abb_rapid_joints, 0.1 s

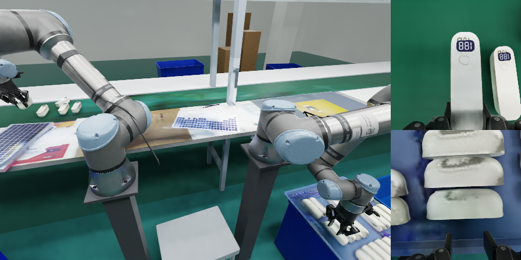R joints -193 -165 -130 25 90 -16, -209 -607 -335, 0 0 -100, -100 -3 0, 41. L joints -37 -137 -66 -56 76 51, 649 845 78, 31 0 -95, 1 -100 0, 34. Camera -525 142 511, 82 -21 -53, -25 -97 0
T_ROB_R: MoveAbsJ [-193.3,-164.9,-130.1,24.9,90.2,-15.5], vmax, fine, tool0;
T_ROB_R: g_MoveTo 41.3;
T_ROB_L: MoveAbsJ [-36.6,-137.1,-65.8,-56.1,75.8,51.5], vmax, fine, tool0;
T_ROB_L: g_MoveTo 34.3;

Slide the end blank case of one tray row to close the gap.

T_ROB_R: MoveAbsJ [-193.3,-165.4,-129.9,25.0,89.9,-15.6], vmax, fine, tool0;
T_ROB_L: MoveAbsJ [-36.6,-137.7,-65.4,-55.9,75.7,51.5], vmax, fine, tool0;
T_ROB_L: g_MoveTo 0.3;
